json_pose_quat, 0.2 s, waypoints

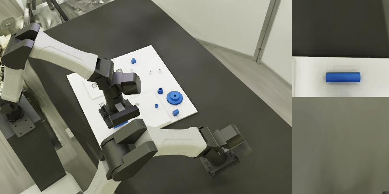R 405 -368 30, 42 -13 -90, -27 -96 1, 32. L 275 -28 44, -4 -36 -93, -98 21 -4, 57. Camera -62 -598 1098, 37 45 -81, 78 -63 0
{"right": {"position": [0.405, -0.368, 0.030], "rotation": [0.034, 0.965, -0.134, 0.221], "gripper": 0.032}, "left": {"position": [0.275, -0.028, 0.044], "rotation": [0.130, 0.617, -0.765, 0.130], "gripper": 0.057}}

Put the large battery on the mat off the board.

{"right": {"position": [0.407, -0.368, 0.041], "rotation": [0.035, 0.961, -0.135, 0.237]}, "left": {"position": [0.275, -0.024, 0.071], "rotation": [0.132, 0.620, -0.763, 0.131], "gripper": 0.015}}
